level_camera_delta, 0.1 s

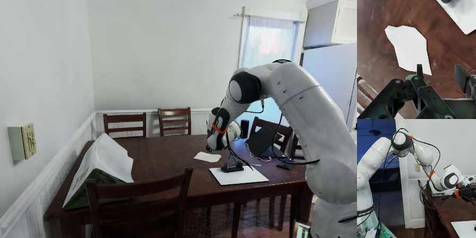R 222 445 1184, 6 78 62, -56 54 -63, 48. Camera 598, 1 22 98, 100 -2 0

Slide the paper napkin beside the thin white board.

R496533587516499499496
